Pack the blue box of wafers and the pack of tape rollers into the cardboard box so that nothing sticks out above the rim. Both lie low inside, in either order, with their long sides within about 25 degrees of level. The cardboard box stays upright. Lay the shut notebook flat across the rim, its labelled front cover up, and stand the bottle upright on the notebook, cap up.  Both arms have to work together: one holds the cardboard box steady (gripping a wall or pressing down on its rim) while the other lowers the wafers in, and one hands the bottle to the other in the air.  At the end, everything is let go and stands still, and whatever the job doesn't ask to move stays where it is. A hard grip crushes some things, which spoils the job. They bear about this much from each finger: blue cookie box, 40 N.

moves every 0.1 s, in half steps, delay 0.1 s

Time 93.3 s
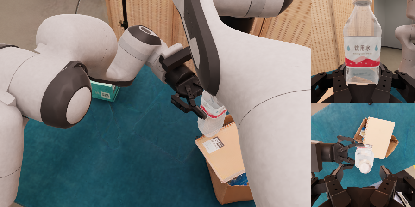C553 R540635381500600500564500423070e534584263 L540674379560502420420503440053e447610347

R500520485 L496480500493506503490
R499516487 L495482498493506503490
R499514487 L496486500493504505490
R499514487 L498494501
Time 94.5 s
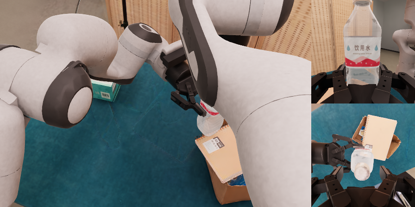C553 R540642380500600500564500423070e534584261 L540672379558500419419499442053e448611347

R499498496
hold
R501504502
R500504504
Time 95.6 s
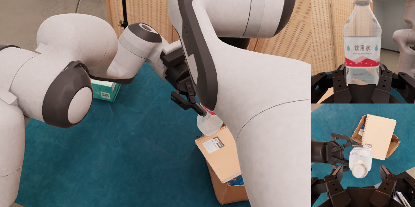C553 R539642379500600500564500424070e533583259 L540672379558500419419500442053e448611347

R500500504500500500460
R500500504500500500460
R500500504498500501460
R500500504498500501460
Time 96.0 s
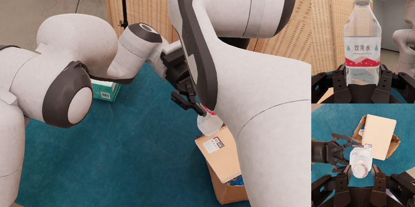C553 R539642379500600501564501424034e533583259 L540672379558500419419500442053e448611347

R501500502498500501472
R501500502498500501472 L499498498502500499532
R501500502498500501472 L499498498501500497532
L499498498501500497532
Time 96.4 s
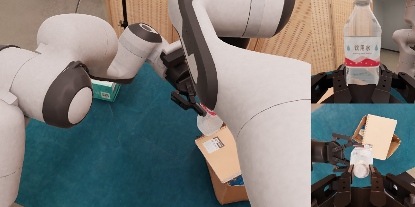C553 R539642379499600501564501424028e533583259 L540672379558500419419499442058e448611347

L499498498501500497523
L485498521502500499511
R500498496 L468498543
R498496494 L452498567
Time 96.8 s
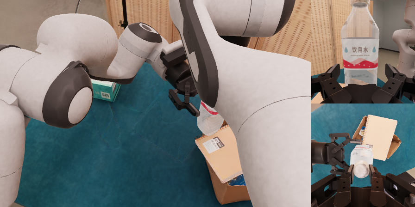C553 R540643380499600500564501423028e534583260 L539672380558500419419500442085e447611348

R498498494 L439502585
R499498496 L434510593
L452520569
R520504490 L457526565497506503500
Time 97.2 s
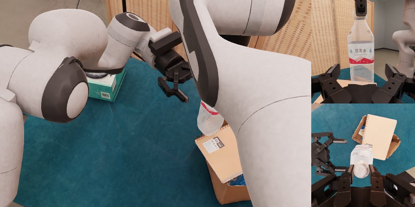C553 R540642380499600500564500424028e534584260 L532668390561499420420502439085e444613350

R543510485 L458528562498508505500
R570518476 L467526548500508504500
R587526469 L477524533500508506500
R587530465 L484522519500508506500
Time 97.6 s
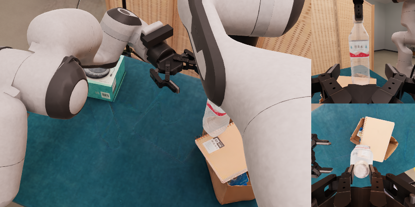C553 R545643379499600499565500424028e534584260 L527669398561498421421502439085e443618355

R576530465 L490520508500508506500
R563526468 L491520504500508506500
R549522472506500498490 L493520503501508508500
R535516475507500497490 L493518505500506506500
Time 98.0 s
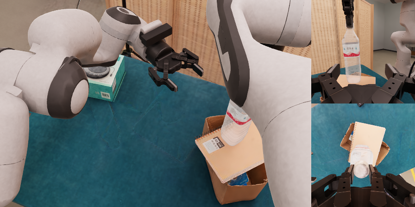C553 R558647376499600497565499424028e536583260 L526670399560499420420501440085e443620356

R522520480507500497490 L498512505
R511522485507500497490 L498506505
R506526487506500498490 L499500503
R506526487506500498490
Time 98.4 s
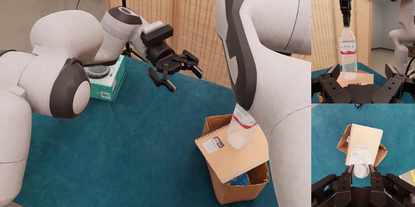C553 R561649375499600497565499424028e537583259 L526672400558500418418500442085e443622358

R506520487506500498490 L499496498
R504518488506500498490 L499496498
R504518490507500497490 L500498496
R504520490507500497490 L500498496
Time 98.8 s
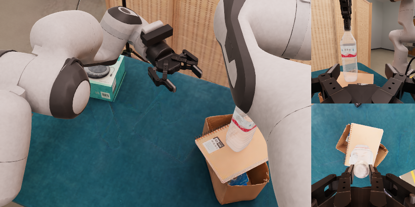C553 R561652374499600497565499424028e537583259 L525672400558500418418500442085e443623358

R504516490507500497490 L499498496
R506510487506500498490
R504506488506500498490
R504504488506500498490
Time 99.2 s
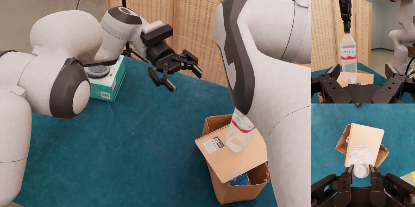C553 R561654375499600497565499424028e537583259 L525672400558500418418500442085e443623358

R504504488506500498490
R504504488506500498490
R504504488
R502504488
R501504491
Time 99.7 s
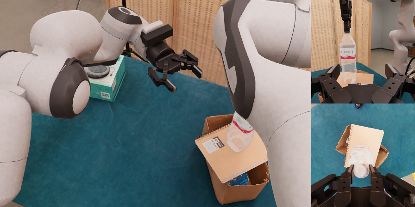C553 R562654374499600500565500424028e536583257 L525672400558500418418500442085e443623358

R499504496
hold
R497502503
R500502504
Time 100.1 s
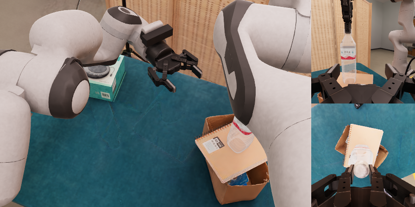C553 R561654372499600501565501424028e536582255 L525672399558500418418499442085e442622358

hold
L503502501
L503502503
L503502503
L503502503
L503502503
R501502504500502500537 L503502503
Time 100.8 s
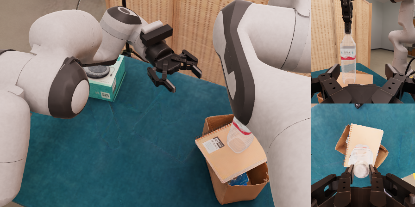C553 R561654372499600501565501424028e536582255 L525671399558499418418499442085e442622358

R501500504500502500537 L503502503
R501500504500502500537
R501500504500502500529
R501478504500500500517
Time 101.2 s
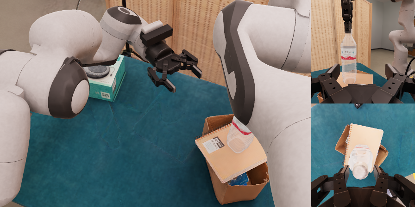C553 R561655372499600500565501424054e536582255 L525672399558500418418499442085e442622358

R501456504500500500505
R501422502
R500396500
R499394498
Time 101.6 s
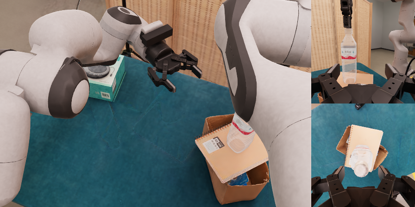C553 R561650373499600501565501424065e536582255 L525672399558500419419499442085e442622358

R499402498
R499436498
R499466498
R500488500
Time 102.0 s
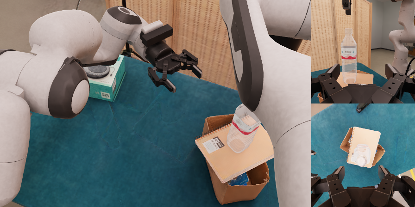C553 R561636373500600502565501424065e536582255 L525672399558500418418500442085e442622358

hold
hold
hold
R499494498
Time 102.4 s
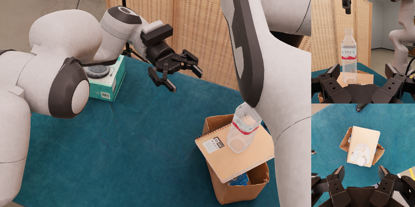C553 R561636373499600500565501424065e536583257 L525671399558500418418500442085e442622358

R499494498
R499496496
hold
hold
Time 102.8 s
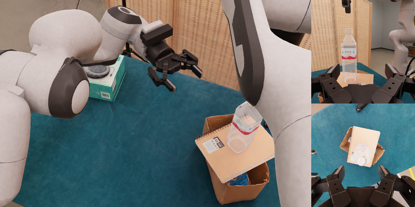C553 R562636373499600500565500424065e536583257 L525672399558500418418500442085e442622358

hold
hold
hold
hold
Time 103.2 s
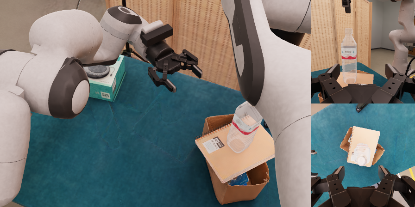C553 R562636373499600500565500424065e536583257 L525672399558500418418500442085e442622358

hold
hold
hold
hold
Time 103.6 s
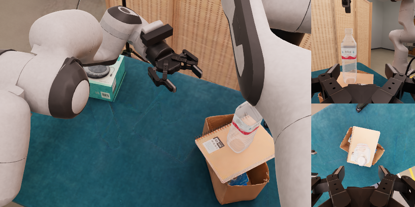C553 R562636373499600500565500424065e536583257 L525672399558500418418500442085e442622358

hold
hold
hold
hold
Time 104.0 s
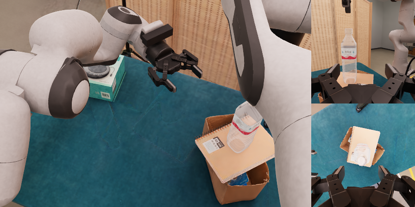C553 R562636373499600500565500424065e536583257 L525672399558500418418500442085e442622358

done
